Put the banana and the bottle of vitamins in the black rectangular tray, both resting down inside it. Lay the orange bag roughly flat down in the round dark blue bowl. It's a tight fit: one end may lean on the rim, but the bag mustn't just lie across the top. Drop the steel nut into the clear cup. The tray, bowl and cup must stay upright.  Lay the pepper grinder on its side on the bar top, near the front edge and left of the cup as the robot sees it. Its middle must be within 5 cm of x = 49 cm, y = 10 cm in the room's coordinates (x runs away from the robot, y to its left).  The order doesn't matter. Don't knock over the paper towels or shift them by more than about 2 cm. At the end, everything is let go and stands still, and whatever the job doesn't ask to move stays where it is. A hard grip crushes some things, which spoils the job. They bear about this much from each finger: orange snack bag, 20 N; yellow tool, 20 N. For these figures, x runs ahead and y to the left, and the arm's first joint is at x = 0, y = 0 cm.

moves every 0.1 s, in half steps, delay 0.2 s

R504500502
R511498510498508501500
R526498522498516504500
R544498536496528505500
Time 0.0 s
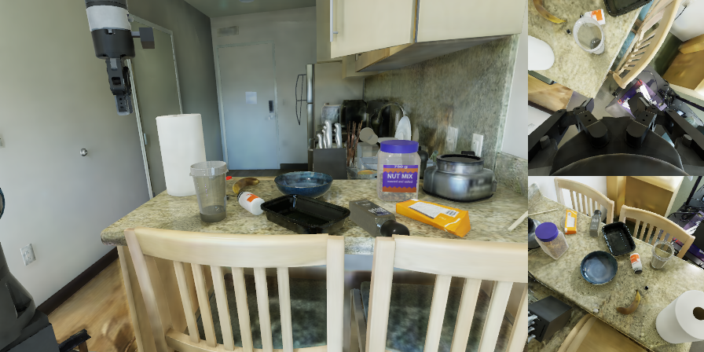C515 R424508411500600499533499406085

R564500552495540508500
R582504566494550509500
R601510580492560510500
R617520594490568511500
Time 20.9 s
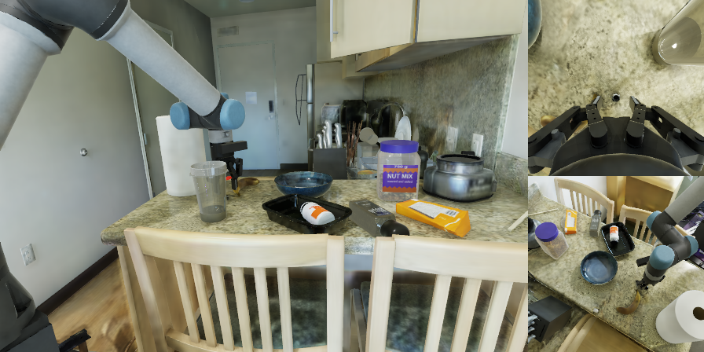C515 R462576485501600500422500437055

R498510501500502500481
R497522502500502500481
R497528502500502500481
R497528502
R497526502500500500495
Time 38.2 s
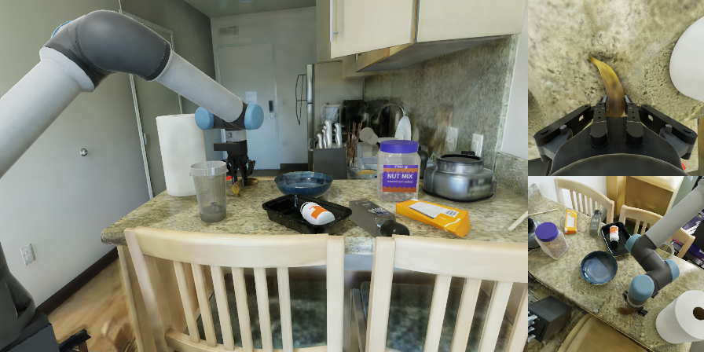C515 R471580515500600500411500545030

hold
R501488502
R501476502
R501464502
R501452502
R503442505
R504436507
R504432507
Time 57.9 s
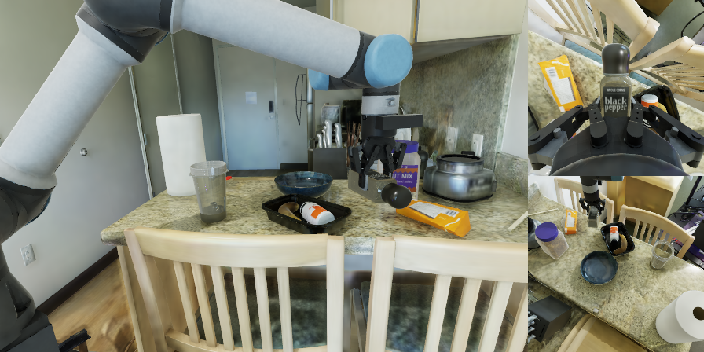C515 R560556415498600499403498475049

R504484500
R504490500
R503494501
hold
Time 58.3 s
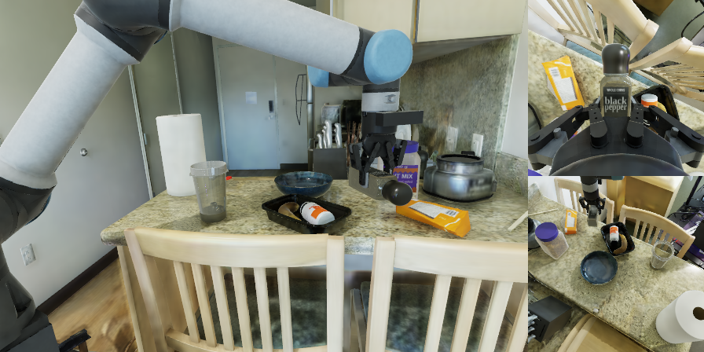C515 R560554415499600500403499475049

hold
hold
hold
hold
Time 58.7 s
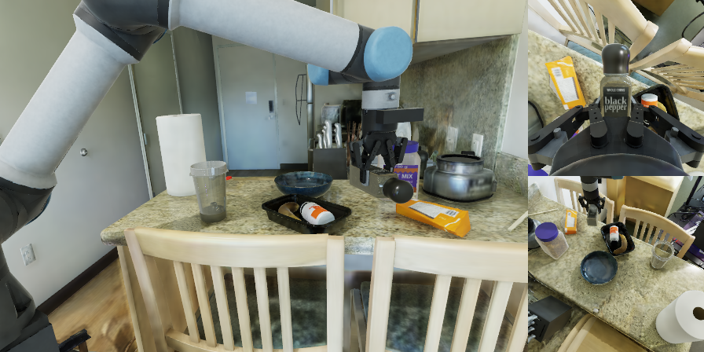C515 R561553415500600500403500475049

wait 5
R489500509
R459488540500502500490
R415468585500506500490
R354446636500508500490
R290426680500512500490
R316436651500510500490
R268428665500512500490
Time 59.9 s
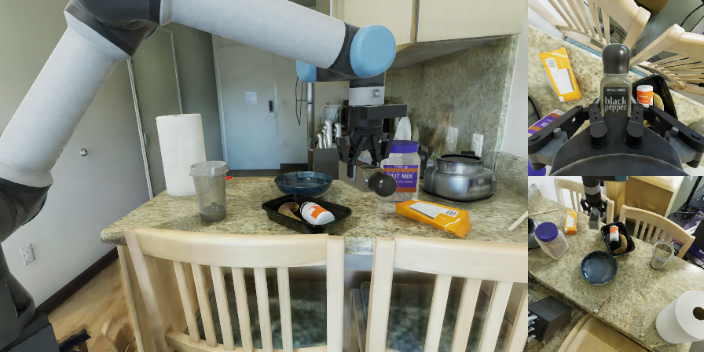C515 R549549426500600500403500477049

R322446619500508500490
R264438632500510500490
R315452597500508500490
R250444610500510500490
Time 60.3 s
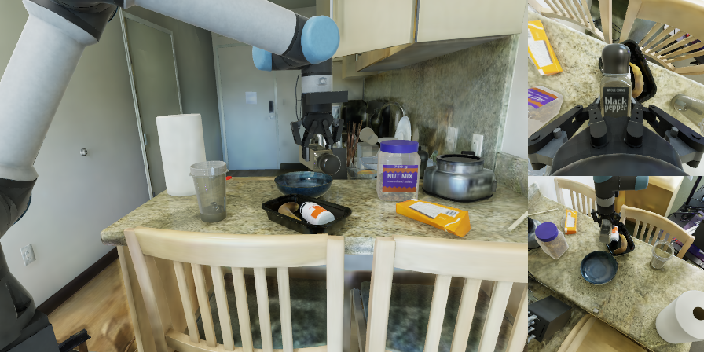C515 R528542442500600500402500481049

R304458580500508500490
R241450585500510500490
R299462560500508500490
R240458557500512500490
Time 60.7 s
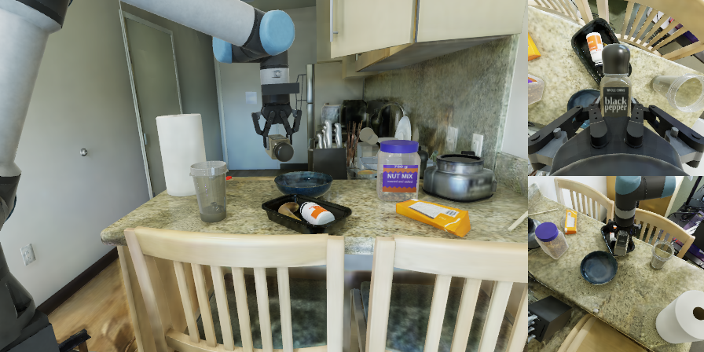C515 R502536455500600500401500485049

R299470538500508500490
R251468531500510500490
R223468516500512500490
R272476508500510500490
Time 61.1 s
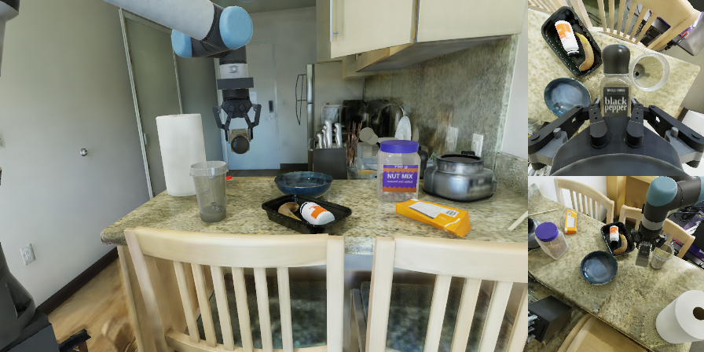C515 R475531462500600500401500490049

R261478494500510500490
R274484481500510500490
R292488472500510500490
R332492472500508500490
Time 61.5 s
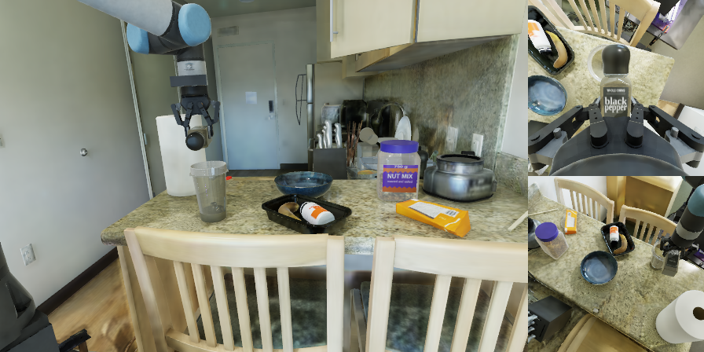C515 R446528464500600500400500494049

R386496478
R433498484
R463500490
R481502493
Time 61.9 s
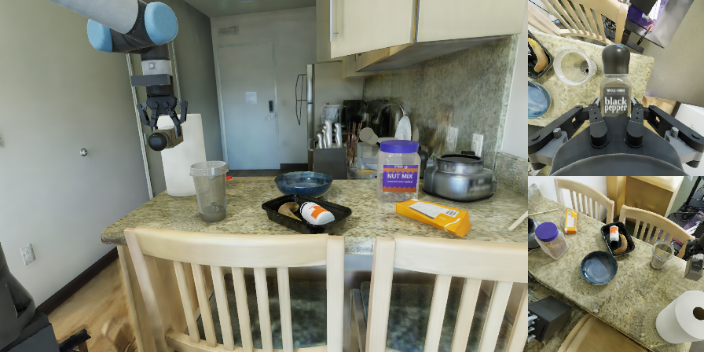C515 R426526462500600500400500498049

R488502496
R492502495
R493500497
R496500498
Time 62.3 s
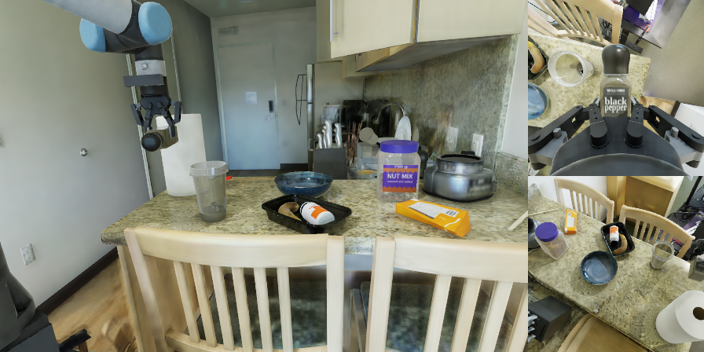C515 R423526461500600500400500498049

hold
hold
hold
hold
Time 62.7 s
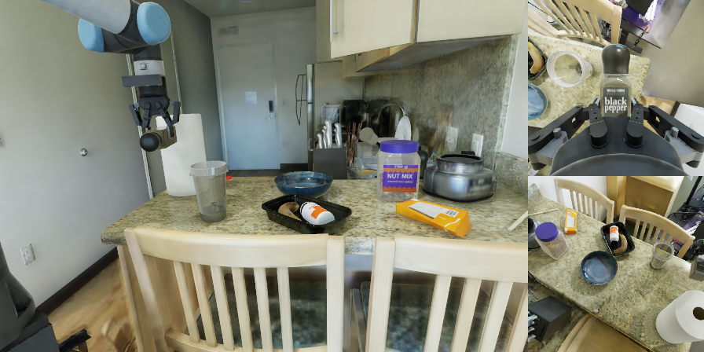C515 R422526461500600500400500498049

R503512501
R503524501
R503536501
R503544501
R503550501
R503552501
R503552501
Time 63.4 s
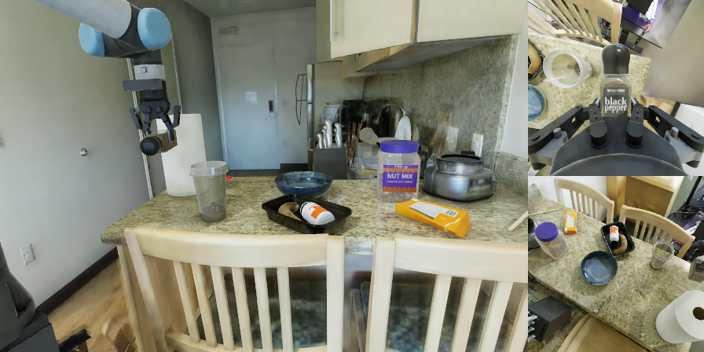C515 R422530461500600500400500498049

R503554501
R503544501
R503544501
R503544501
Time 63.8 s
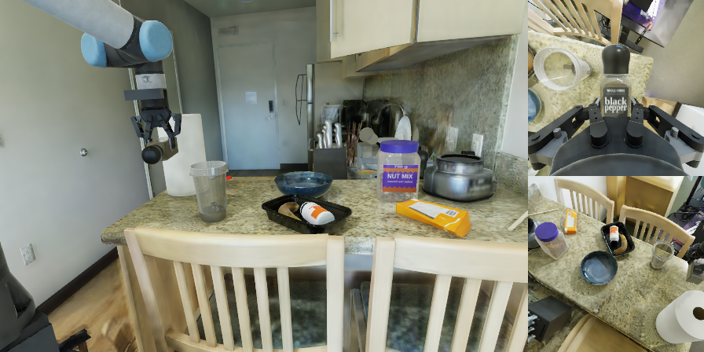C515 R422535461500600500400500498049

R502548499
R502550499
R502552499
R503554501
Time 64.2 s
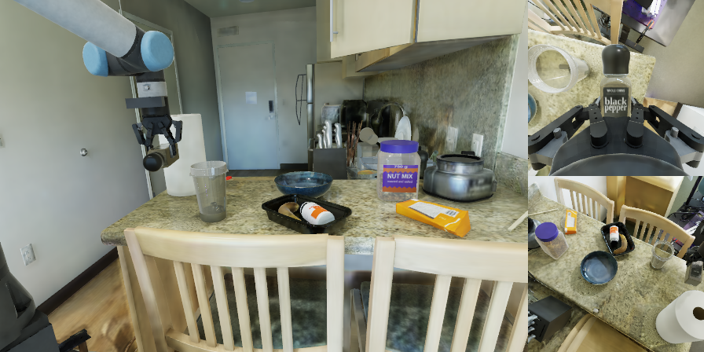C515 R422540461500600500400500498049

R503554501
R503554501
R503544501
R503544501
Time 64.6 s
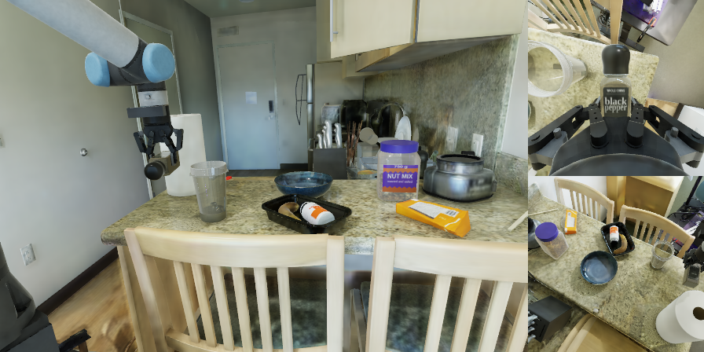C515 R422546460500600500400500498049

R503546501
R503548501
R502550499
R502552499
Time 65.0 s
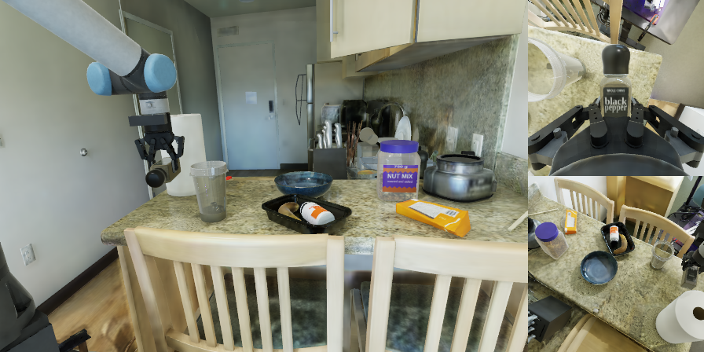C515 R422552461500600500400500498049

R502554499
R502554499
R503554501
R503544501
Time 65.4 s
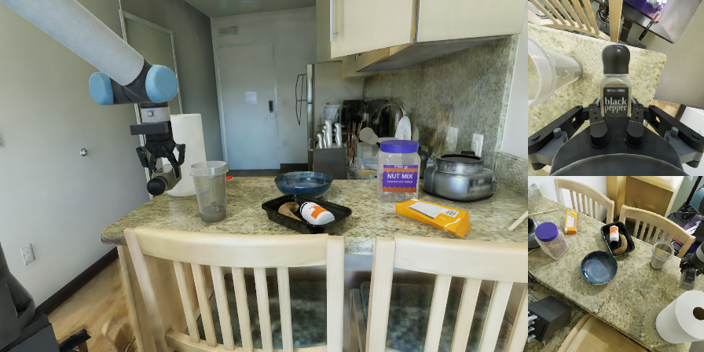C515 R422557460500600500400500498049

R503544501
R503544501
R502548499
R502550499
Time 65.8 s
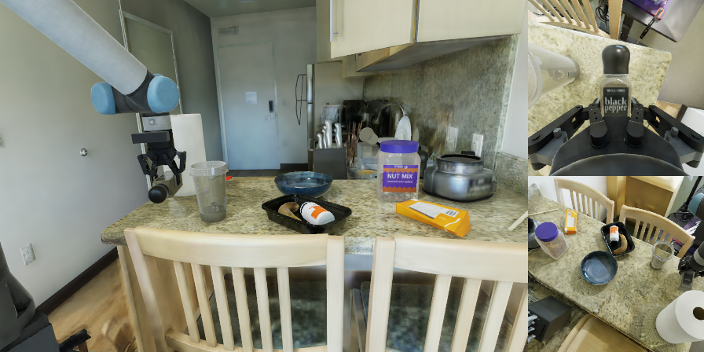C515 R422562461500600500400500498049

R502552499
R502554499
R502554499
R503554501
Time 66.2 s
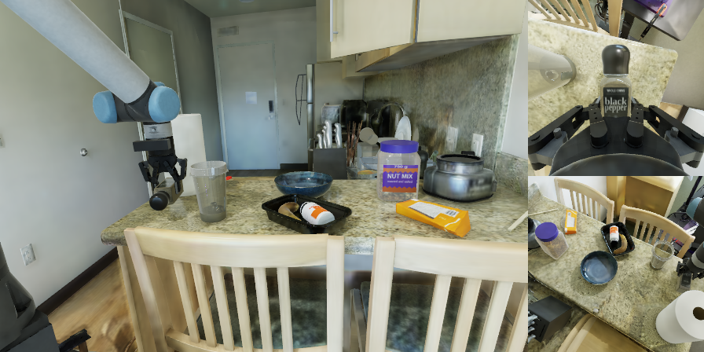C515 R422568460500600500400500498049

R503546501
R503538501
R502528499
R502522499
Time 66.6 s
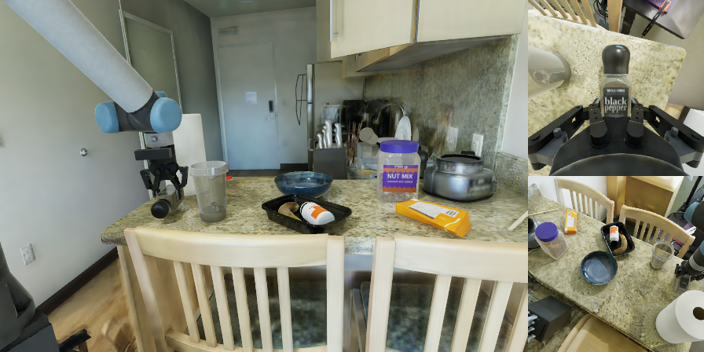C515 R422574461500600500400500498049

R502514499498500501514
R502510499498500501512
R502508499498500501512
R503506501500500500512
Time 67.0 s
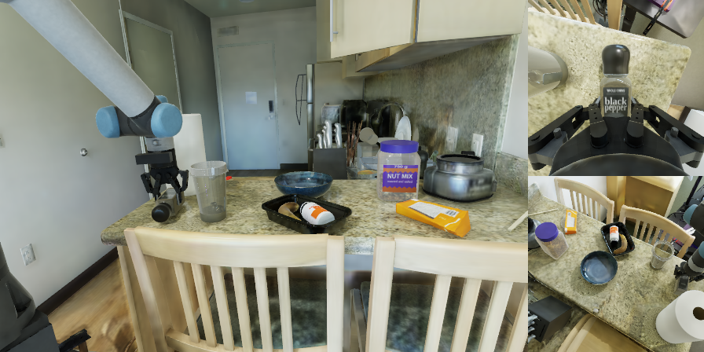C515 R422576460500600500400500498049

R503504501500500500508
hold
hold
hold
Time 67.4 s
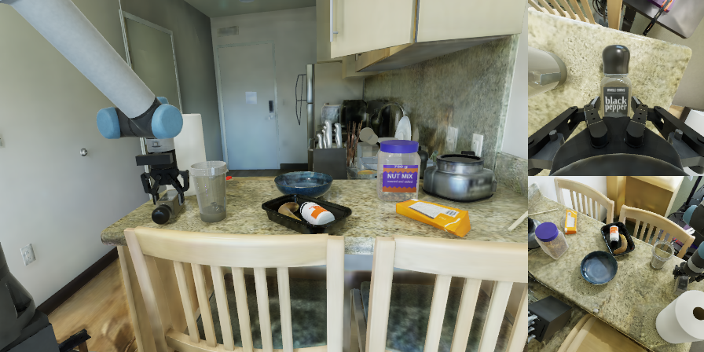C515 R422577460500600500400500498061

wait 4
R500486500
R500474500
R500462500
R501454502
R501450502
R501448502
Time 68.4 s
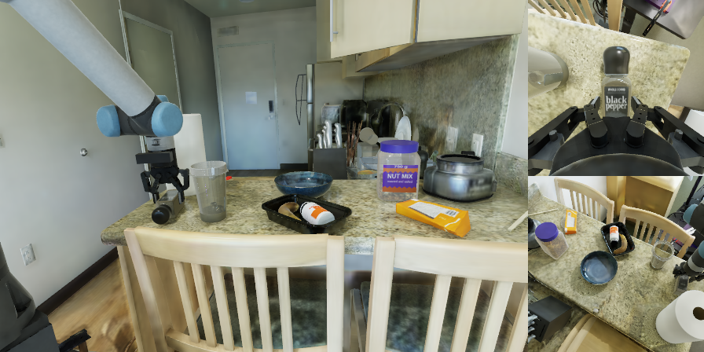C515 R422575460500600500400500498061

R501446502
R501446502
R501454502
R501456497500500500524
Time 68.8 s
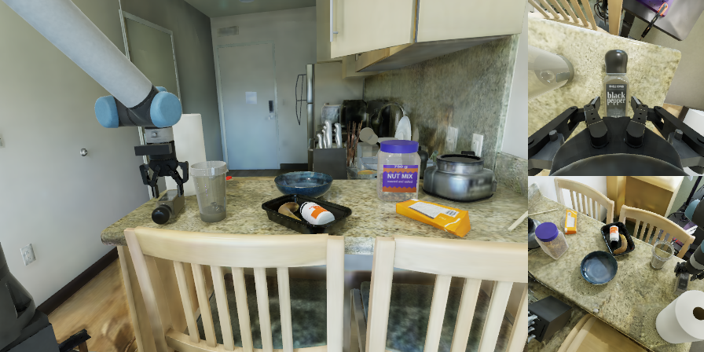C515 R422569460500600499400500498061

R503456493500500500524
R502454489500500500524
R504450488500500500523
R505450485502500499509
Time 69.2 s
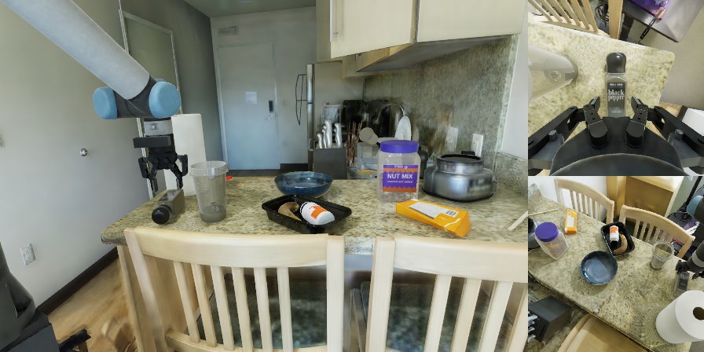C515 R422564460500600499400500498068

R505448485
R505448485
R505448485
R504456488
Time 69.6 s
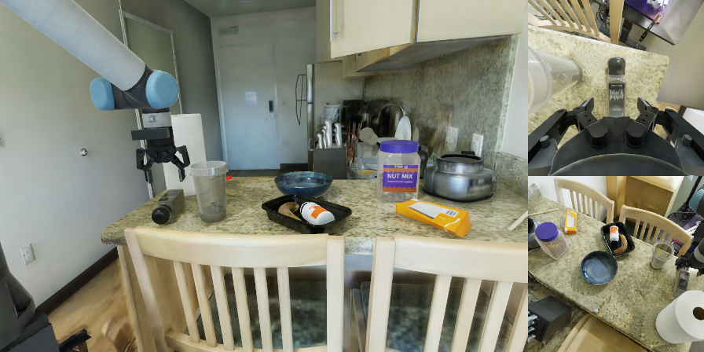C515 R423559458500600499400500498085

R504456488
R504456488
R504454488
R506452487
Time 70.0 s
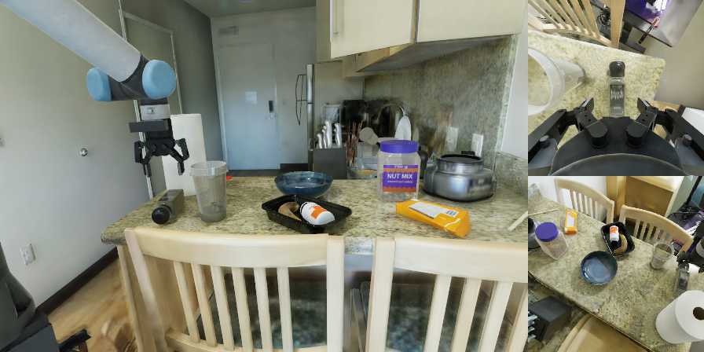C515 R423554457500600500400500498085

R505450485
R505450485
R505448485
R505448485
